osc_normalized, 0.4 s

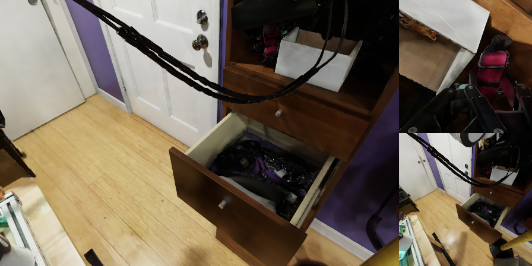R 754 -165 56, 49 3 -87, -54 79 -27, 36. Camera 227 -467 316, 48 53 -70, 72 -70 -4

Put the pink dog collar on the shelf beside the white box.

[-0.177, -0.010, 0.191, 0.000, 0.000, 0.000, 0.20]
